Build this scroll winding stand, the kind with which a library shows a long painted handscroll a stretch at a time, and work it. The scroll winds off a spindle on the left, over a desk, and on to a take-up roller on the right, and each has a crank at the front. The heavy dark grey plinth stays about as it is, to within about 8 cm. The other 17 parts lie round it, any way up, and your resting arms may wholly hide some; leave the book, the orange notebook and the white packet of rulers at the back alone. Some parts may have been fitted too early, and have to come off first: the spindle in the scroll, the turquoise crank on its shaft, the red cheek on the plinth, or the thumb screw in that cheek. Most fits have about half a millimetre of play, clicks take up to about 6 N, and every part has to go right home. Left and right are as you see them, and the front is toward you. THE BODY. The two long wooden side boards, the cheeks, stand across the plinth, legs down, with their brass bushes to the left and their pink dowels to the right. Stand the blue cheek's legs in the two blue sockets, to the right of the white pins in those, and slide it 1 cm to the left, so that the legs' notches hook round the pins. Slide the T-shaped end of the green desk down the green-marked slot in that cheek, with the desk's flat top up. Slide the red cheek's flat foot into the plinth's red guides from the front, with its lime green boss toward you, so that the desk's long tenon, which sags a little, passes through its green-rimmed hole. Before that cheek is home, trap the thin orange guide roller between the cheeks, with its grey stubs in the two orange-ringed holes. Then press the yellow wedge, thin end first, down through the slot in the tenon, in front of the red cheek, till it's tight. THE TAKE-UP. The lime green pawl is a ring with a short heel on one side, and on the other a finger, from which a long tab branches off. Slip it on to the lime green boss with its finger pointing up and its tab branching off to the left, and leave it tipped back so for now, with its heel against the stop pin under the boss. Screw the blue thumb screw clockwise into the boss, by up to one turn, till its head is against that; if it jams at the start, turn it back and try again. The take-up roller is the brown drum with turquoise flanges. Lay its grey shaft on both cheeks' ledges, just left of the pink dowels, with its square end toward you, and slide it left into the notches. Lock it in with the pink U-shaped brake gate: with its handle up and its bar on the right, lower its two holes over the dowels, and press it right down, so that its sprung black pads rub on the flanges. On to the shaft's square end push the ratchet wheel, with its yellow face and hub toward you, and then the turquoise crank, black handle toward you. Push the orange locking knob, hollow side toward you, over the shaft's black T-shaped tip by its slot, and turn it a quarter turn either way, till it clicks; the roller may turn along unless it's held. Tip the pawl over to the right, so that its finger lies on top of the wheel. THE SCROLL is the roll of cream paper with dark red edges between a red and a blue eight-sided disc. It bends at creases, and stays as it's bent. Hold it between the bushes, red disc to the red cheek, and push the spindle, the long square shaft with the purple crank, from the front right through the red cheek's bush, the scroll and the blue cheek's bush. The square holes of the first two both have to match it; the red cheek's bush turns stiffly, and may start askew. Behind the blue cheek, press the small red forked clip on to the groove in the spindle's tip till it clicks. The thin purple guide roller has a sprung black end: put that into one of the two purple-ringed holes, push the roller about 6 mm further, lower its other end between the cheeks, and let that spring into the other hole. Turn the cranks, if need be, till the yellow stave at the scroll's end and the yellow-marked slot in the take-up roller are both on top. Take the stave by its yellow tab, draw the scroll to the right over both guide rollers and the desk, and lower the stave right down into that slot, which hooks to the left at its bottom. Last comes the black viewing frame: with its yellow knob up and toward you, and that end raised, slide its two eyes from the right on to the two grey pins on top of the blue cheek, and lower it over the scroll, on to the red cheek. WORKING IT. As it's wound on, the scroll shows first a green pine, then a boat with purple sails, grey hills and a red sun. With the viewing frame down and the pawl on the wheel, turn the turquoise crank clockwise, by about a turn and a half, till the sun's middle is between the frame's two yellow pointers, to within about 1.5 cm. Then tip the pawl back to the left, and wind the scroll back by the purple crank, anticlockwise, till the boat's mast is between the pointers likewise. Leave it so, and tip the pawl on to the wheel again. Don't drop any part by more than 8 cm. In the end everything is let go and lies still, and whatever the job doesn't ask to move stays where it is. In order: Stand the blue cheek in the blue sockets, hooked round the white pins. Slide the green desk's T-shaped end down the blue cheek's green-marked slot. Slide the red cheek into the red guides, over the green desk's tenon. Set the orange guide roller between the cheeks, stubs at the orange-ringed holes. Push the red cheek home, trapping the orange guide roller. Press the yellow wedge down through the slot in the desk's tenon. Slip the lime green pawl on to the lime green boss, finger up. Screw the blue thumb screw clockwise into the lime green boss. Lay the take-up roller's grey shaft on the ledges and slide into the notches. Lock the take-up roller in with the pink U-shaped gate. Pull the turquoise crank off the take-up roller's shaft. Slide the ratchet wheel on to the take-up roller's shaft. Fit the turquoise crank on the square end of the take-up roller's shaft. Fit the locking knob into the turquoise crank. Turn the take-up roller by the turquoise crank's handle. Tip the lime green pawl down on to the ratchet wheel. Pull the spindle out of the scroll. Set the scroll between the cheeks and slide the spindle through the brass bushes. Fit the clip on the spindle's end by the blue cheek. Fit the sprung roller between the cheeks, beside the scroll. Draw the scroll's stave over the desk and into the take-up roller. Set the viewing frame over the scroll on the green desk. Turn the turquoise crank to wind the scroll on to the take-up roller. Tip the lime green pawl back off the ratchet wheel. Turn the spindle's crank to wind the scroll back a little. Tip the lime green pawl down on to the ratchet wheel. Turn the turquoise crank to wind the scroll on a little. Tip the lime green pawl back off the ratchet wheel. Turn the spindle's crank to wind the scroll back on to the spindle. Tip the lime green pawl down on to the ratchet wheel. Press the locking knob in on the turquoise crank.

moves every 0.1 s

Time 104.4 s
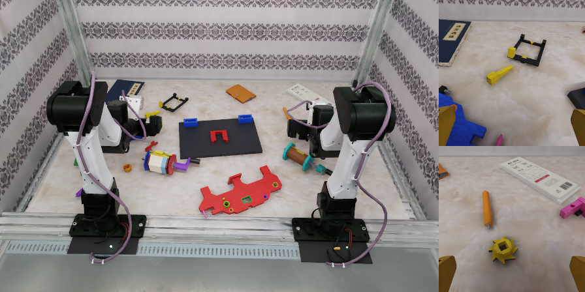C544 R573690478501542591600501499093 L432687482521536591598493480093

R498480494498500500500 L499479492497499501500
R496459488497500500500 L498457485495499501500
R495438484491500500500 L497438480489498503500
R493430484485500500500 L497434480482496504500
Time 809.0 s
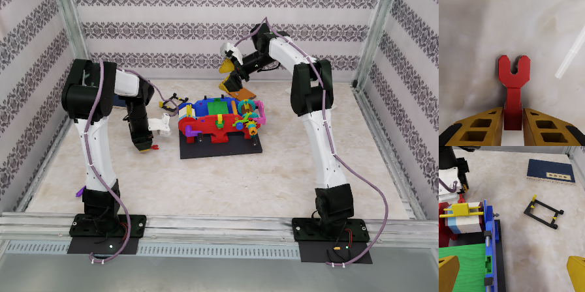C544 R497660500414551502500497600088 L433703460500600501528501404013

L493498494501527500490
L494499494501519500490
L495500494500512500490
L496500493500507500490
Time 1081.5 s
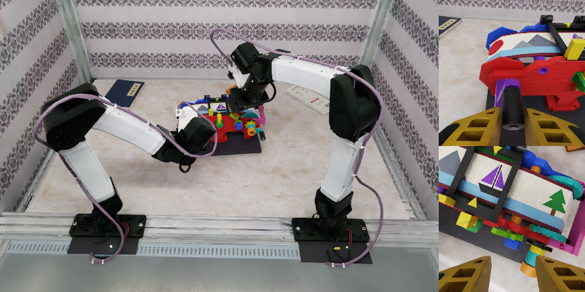C544 R514664466477587544589501545035 L474676453497536593600498504016

L481501501503492506500
L482501501503493506500
L483500502503492506500
L485500503503491506500
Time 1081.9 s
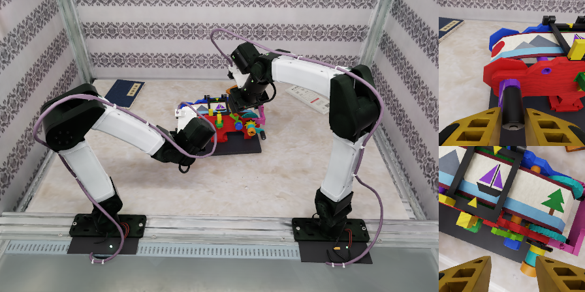C544 R514664466477587544589501545035 L473676453496536593600499505016

L486501502502493505500
L486501502502494504500
L487501502501495504500
L487501502501494503500
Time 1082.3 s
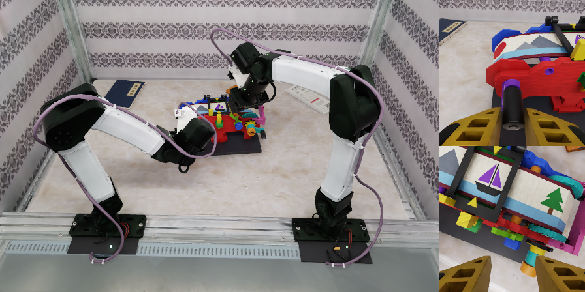C544 R514664466477587544589501545035 L473676453495535593600500505016

L488501502501494503500
L488501502501495503500
L488502502501495503500
L489501502501495503500
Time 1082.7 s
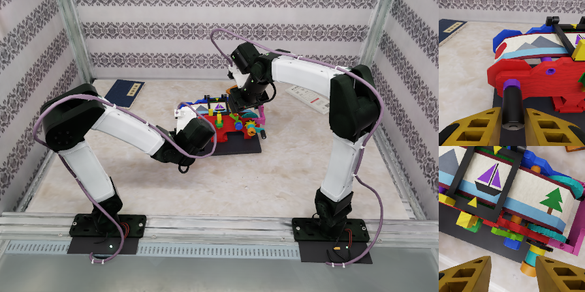C544 R514664466477587544589501545035 L472676453494535594600501506016

L490501502501495503500
L492501501501496502500
L495501501
L498501501
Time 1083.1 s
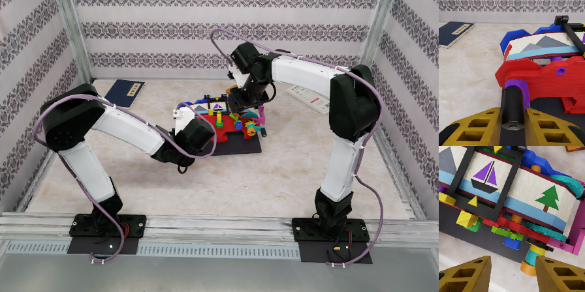C544 R514664466477587544589501545035 L470676453490534593600504509015

hold
hold
hold
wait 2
L502500500500501500490
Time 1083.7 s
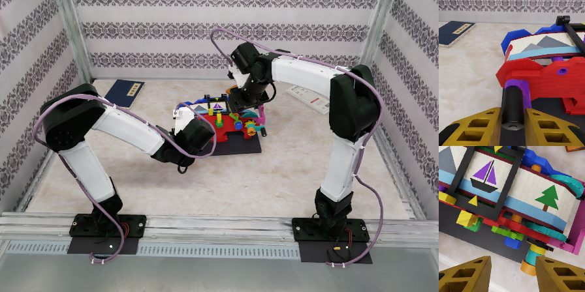C544 R514664466477587544589501545035 L470676453490534593599504510015

L503500499
L503500499500502500519
L503500500500502500519
L504500500500502499515
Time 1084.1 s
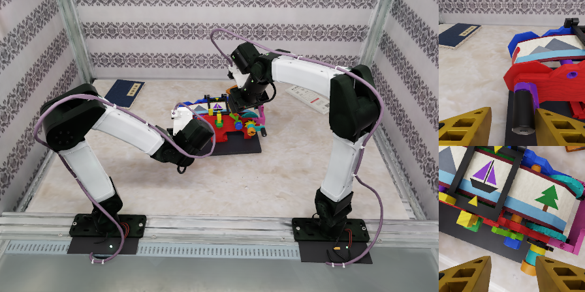C544 R514664466477587544589501545035 L468676453486533593599505513032

L511500498498505498500
L511501498498505498500
L511501498498505498500
L511500498498505498500
L511500498498505498500
L502498490498501499500
L494496484499498500500
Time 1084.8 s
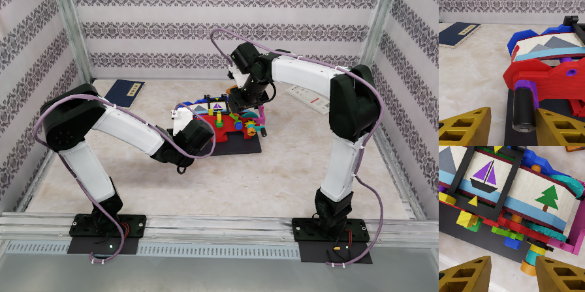C544 R514664466477587544589501545035 L468677452487534593599506512033

L488494480499495501500
L485490482501493501500
L491487487502495500500
L497487491503497500500
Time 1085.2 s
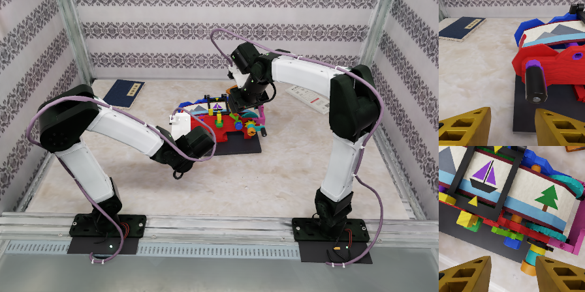C544 R514664466477587544589501545035 L466678447484536592599508514033

L504486494503500498500
L508484496503501497500
L509485497503501497500
L510485497503502497500
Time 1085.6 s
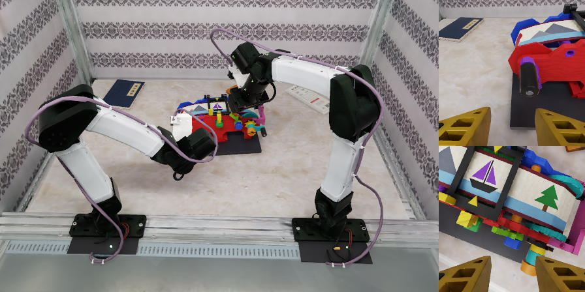C544 R514664466477587544589501545035 L468677446486536592599508512033

L510485497503502496500
L508486497503501497500
L506486499503501497500
L505486499502500497500
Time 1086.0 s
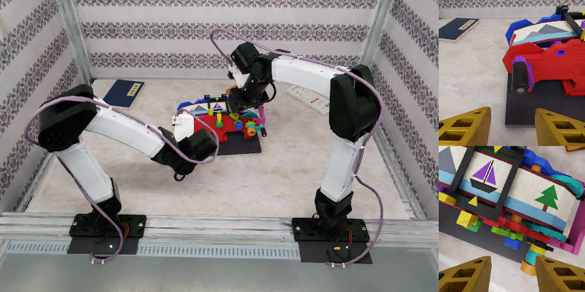C544 R514664466477587544589501545035 L469677445488536593599507510033

L504487500502500497500
L503487500502500497500
L503488500502500497500
L503488500502500497500
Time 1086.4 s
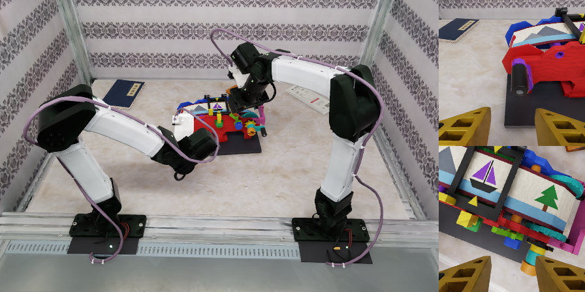C544 R514664466477587544589501545035 L470676445489536593599506510033

L503490500
L501493500
L499497499
hold
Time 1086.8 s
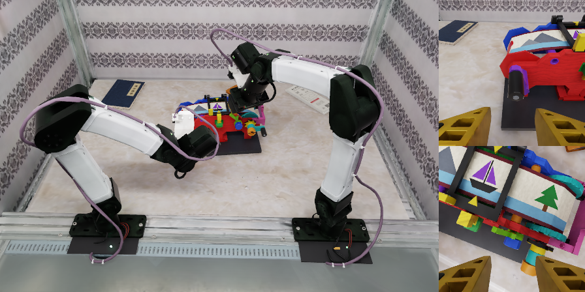C544 R514664466477587544589501545035 L470674445490535593599504510033

hold
hold
hold
hold
R492504498500501500500 L489491499495502497500
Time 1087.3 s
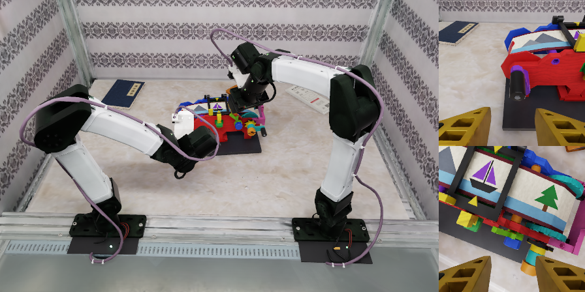C544 R514664466477587544589501545035 L470673445489535593599504510033

R484508497500502500500 L477483497489504494500
R484508497 L479485496488505495500
R489506500501503500500 L479493501483507497500
R497500504502504500500 L484503505477510499500
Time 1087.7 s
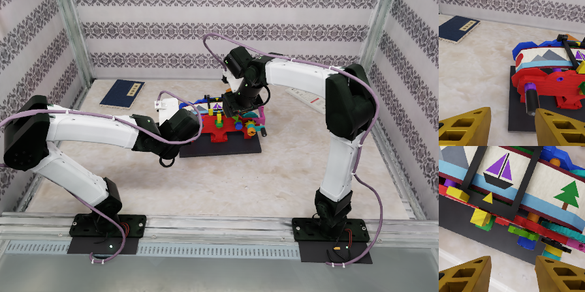C544 R510667464476587542589502546035 L462664445494542591599493510033

R501498505502504500500 L486503510473512497500
R501498504502503499500 L491498511473515494500
R501498504502503499500 L498501511472518493500
R500498504502502499500 L502504511471520492500
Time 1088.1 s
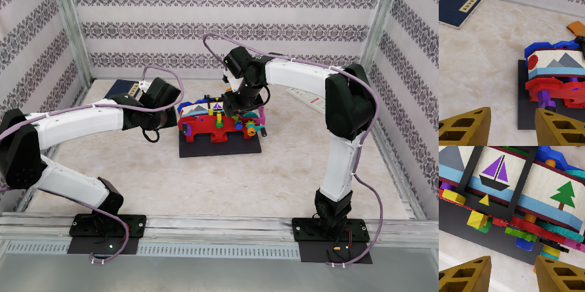C544 R510667464478587543590501544035 L454660452500560580599486510033

R499498503 L507505512471521490500
R498498502 L511507513471522489500
R498497502 L514509515471523488500
R498497501 L515508515472522486500
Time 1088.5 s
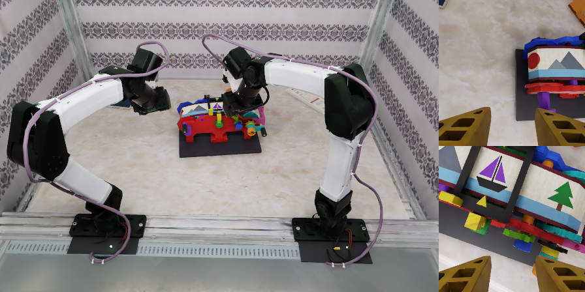C544 R510667465479587544590500543035 L451658460513578562597478506033

R499497501 L517507517473521485500
R499498500 L518506518474521484500
L520507521474520483500
L520508520475518483500
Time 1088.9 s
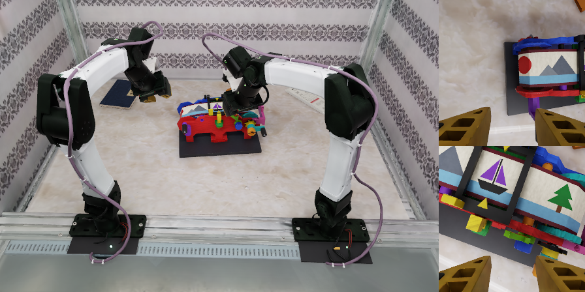C544 R510666465478587545590500543035 L452657470528587540595469502033

L518508511480515485500
L519509505484513487500
L518509503486510489500
L517509507489509490500
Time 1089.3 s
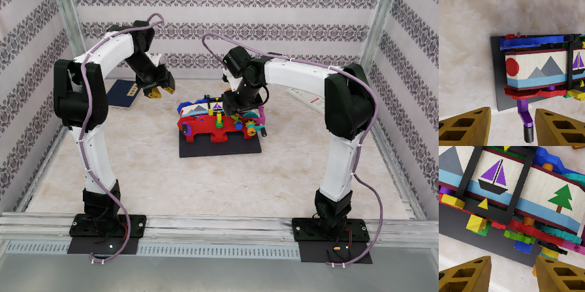C544 R510666465478587545590500543035 L456658475537589526592462500033

L514511508490507491500
L512512505491506491500
L511510506492505492500
L510509506493505492500
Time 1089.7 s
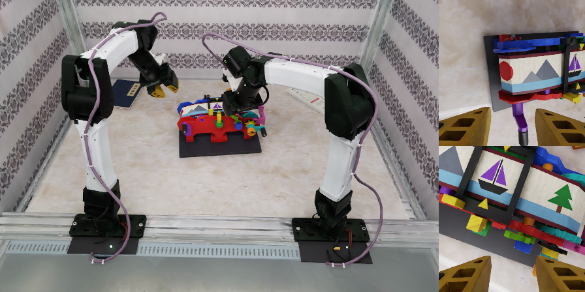C544 R510666465478587545590500543035 L458659478540590520591460500033

L510509507493505492500
L510510507492505492500
L508510505493505492500
L507509502494504493500
